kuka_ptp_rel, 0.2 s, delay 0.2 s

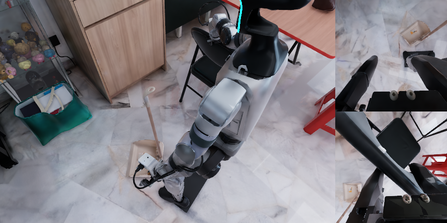R joints -44 -33 -47 57 1 55 -27, 243 -440 722, 1 -53 -85, -77 -54 33, 53. L joints -12 16 6 81 5 -10 -4, 159 264 543, 40 13 -91, -4 -99 -16, 69. Camera -64 447 1449, 32 -46 -83, -82 -57 0

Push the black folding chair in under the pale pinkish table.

R: PTP_REL {A1 0.33, A2 0.22, A3 -0.58, A4 -0.69, A5 0.17, A6 0.06, A7 -0.55}
R: GRIP(11.1)
